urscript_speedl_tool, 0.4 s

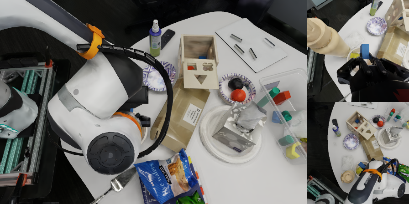R -79 585 238, -6 85 52, 100 5 2, 31. Camera 739, 0 89 45, 100 0 0

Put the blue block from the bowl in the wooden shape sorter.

speedl(in_tool([0.132, 0.094, -0.027, 0.04, -0.22, -0.24]), a=5)
rq_move(221)
